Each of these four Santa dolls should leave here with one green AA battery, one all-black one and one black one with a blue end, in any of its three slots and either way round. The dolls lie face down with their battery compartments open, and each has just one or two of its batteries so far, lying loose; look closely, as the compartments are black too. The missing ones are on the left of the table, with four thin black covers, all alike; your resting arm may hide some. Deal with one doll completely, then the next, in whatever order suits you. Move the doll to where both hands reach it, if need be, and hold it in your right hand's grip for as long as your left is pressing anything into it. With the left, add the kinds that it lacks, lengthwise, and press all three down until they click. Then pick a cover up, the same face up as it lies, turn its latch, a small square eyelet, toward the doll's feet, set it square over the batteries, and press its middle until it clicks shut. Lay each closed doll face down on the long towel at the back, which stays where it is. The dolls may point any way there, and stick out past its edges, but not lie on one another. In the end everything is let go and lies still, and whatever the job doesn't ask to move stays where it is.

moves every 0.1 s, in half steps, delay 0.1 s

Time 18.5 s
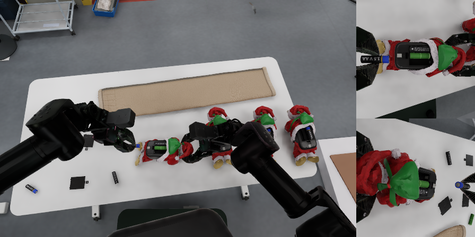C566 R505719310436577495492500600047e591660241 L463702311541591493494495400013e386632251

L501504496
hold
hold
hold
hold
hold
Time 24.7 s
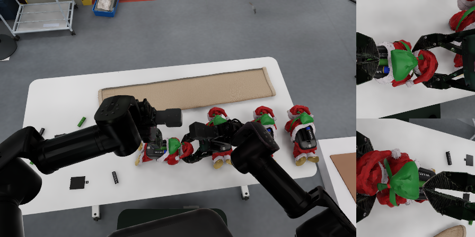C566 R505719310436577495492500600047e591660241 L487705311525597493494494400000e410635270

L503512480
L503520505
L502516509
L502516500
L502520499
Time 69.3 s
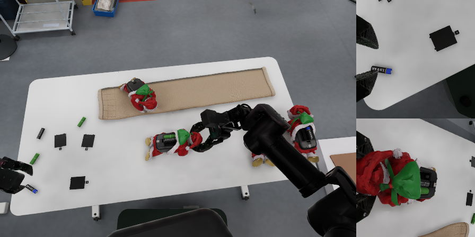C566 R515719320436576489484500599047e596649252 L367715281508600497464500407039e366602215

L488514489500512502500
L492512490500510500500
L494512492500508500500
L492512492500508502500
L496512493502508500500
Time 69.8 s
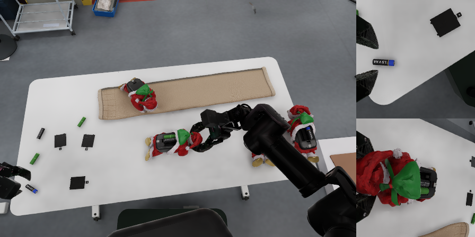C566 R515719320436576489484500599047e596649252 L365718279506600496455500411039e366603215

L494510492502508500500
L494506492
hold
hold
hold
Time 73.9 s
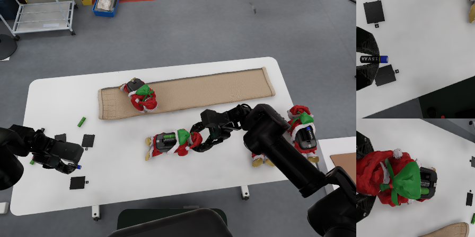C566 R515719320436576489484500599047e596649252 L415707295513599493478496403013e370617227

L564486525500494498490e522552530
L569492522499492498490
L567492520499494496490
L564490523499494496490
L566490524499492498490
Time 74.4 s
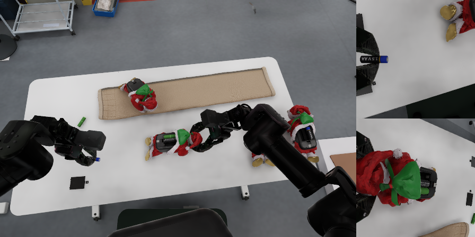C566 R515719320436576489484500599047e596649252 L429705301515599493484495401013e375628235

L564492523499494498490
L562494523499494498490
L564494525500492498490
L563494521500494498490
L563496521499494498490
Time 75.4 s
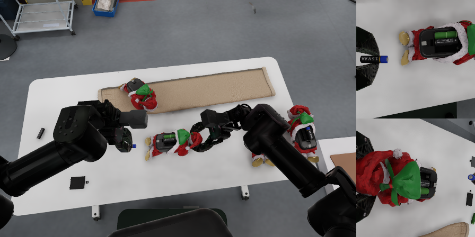C566 R515719320436576489484500599047e596649252 L462702313520598493497493400013e396639257

L536500514
L528500511500496500490
L522502509
L521502509500496500490
L517502508e511490515
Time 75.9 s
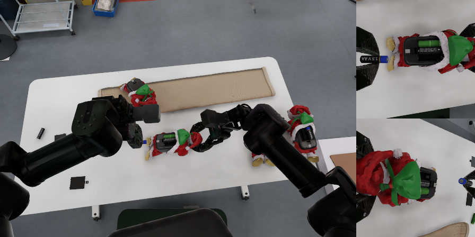C566 R515719320436576489484500599047e596649252 L470703315521598493501493400013e402639263

L513500507500498500490e507488514
L510498509500498500490
L511500507
L513502505500496500490
L507502504
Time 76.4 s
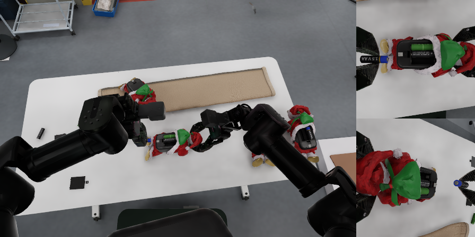C566 R515719320436576489484500599047e596649252 L473703317522597494503493400013e405638266

hold
hold
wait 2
L518496500
L539490499
L563490496
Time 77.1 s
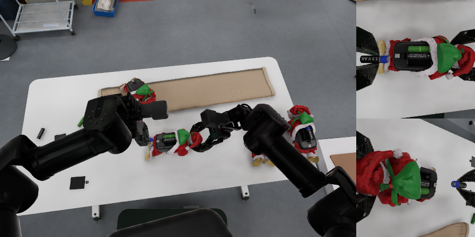C566 R515719320436576489484500599047e596649252 L476702317521598494504493400013e408638267

L571494496
L548496495
L538504496
L541512499
L544516496
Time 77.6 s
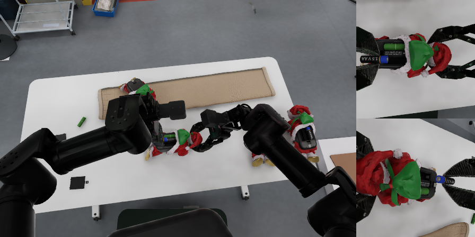C566 R515719320436576489484500599047e596649252 L491702317521597494504493400013e418639272

L534518496
L521518497
L518516494
L511512496
L509512496
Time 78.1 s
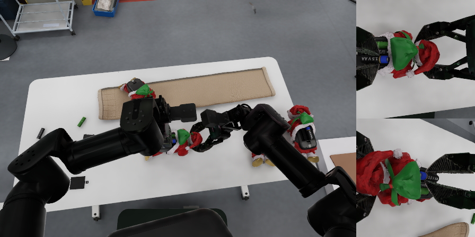C566 R515719320436576489484500599047e596649252 L496705316521597494504493400013e424641272

L505508497500502502514
L503504497500502500507
L502500499500500500505
hold
hold
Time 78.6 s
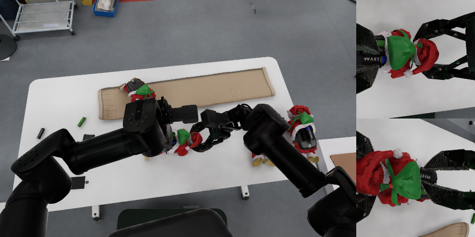C566 R515719320436576489484500599047e596649252 L497707316521598494504493400020e425641272

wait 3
L500490500
L498482500
L495490521499500494480
L491506541500500490480
L490518526499498494487
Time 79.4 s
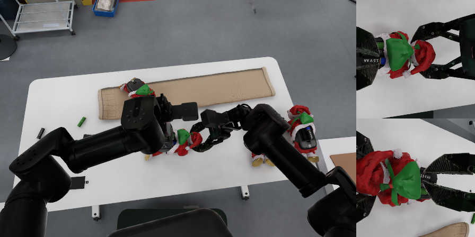C566 R515719320436576489484500599047e596649252 L497705319524597494502493400006e424641273

L496524499
L502524490
L503522495
L503522495
L501522494
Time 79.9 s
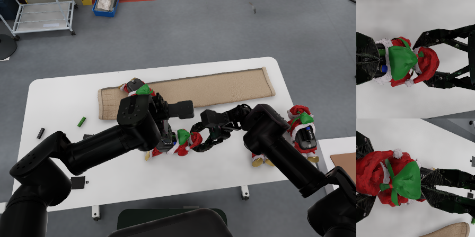C566 R515719319437577489484500599047e596649252 L496708320526597494503493400000e424643271

L497492497
L494466499
L495474513
L496494534
L498514518
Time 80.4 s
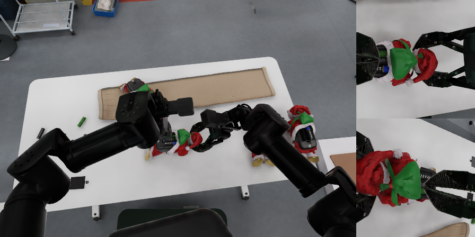C566 R515719319437577489484500599047e596649252 L496706323525597493503493400000e424642272

L502518500
L506522493
L505522495
L503518497
L503520497
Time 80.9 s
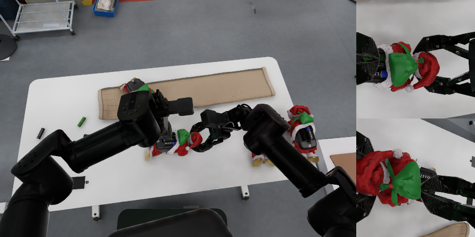C566 R515719319437577489484500599047e596649252 L496709323526596494503493400000e425642272

L498492500
L494466501
L496470474
L499486459
L501504451
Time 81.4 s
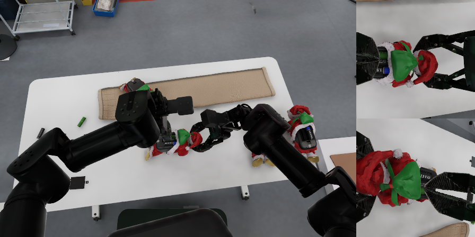C566 R515719319437577489484500599047e596649252 L496704319525597494503493400000e423642272

L501516478
L501522502
L500516508
L501514502
L502518500
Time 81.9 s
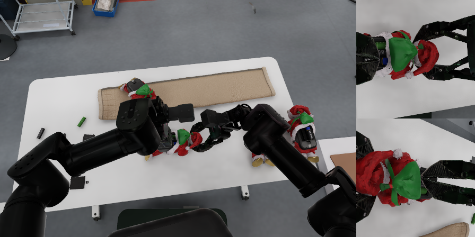C566 R515719319437577489484500599047e596649252 L497708317525597494503493400000e423643270

L500514498
L500516498
L501520496
L500510498
L499500498
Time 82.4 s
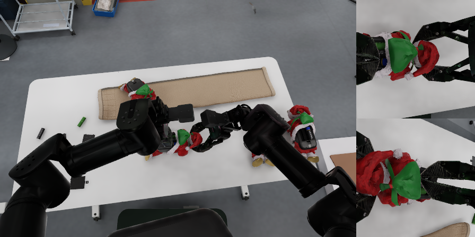C566 R515719319437577489484500599047e596649252 L497709317526596494503493400000e423644270

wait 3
L499504498
L499504498
L499504498
L499504498
L499504498
L499504498
L499504498
L499504498
L499504498
L499504498
L482492500501484494540
L467482501503470488540
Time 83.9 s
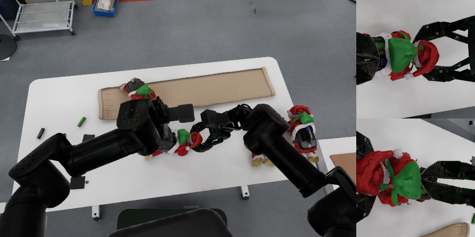C566 R515719319437577489484500599047e596649252 L496708317526596495505493400003e422645269

L444480503503464486540
L436484504503466486540
L452492503502478490532
L452498501504478491521
L437500504504472491509
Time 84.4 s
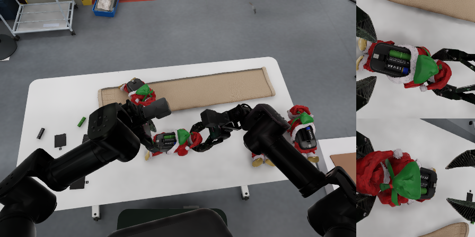C566 R515719320436576489483500599047e596649252 L484704318536593506529494405063e412650260

L440504503502476492500
L442504503504476493500
L434506503506470493500
L442508501503476497500
L445510500501476496500
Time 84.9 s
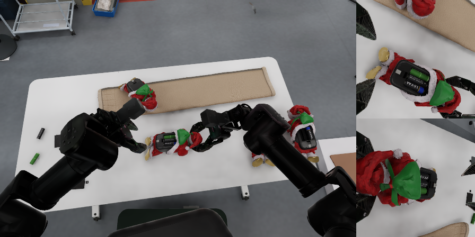C566 R515719320436576489483500599047e596649252 L469705320539590518550496414069e406657248

L433510505503470497500e500530447
L440510503503474497500e503528453
L449514497501476496500
L436514502502470500500
L446512502500474500500
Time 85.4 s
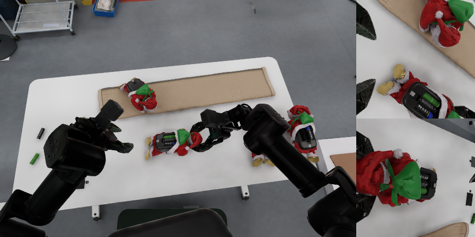C566 R515719320436576489483500599047e596649252 L454707322535589530569498427069e406662238

L454520495496476499500
L436518502498470501500
L449518498496474499500
L449520498496474501500
L436520502495470503500
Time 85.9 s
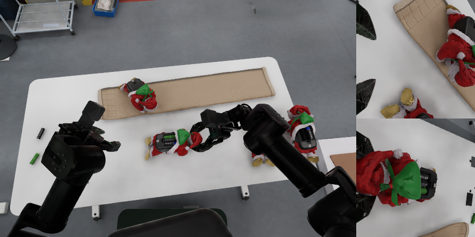C566 R515719320436576489483500599047e596649252 L438710323524590537585499447069e414669232

L451520499494476501500
L446520502493476503500
L437522504491472504500
L448518504493476503500
L454518504493478503500
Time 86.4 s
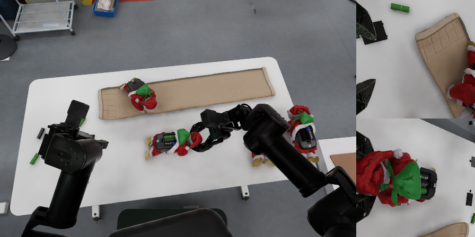C566 R515719320436576489484500599047e596649252 L425715323514592536594499466069e420671233

L452516503493478503500
L460516503492480500500
L467512503494484501500
L475512502496486501500
L479512503496486501500
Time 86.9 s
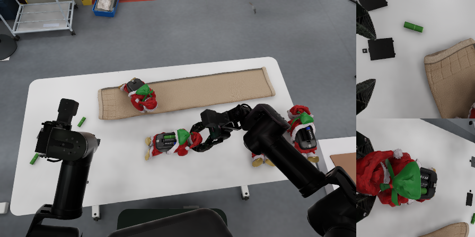C566 R515719320436576489484500599047e596649252 L414719323506595532599500483069e425671237

L485510503496488499500
L487508501496490499500
L487508501496490501500e531500515
L487508501496490501500e536500514
L492510500497490497500
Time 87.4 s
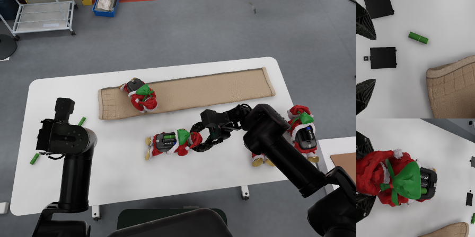C566 R515719320436576489484500599047e596649252 L411721324502596529600501491069e430670240

L489506502499492498500
L496502501
Le512500503
Le510500502
hold
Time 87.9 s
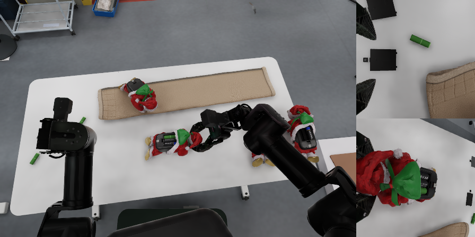C566 R515719320436576489484500599047e596649252 L410722324502596528600500495069e433670242

hold
hold
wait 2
L499516504500500500491
L500532508500500500491
L503534505500500500492
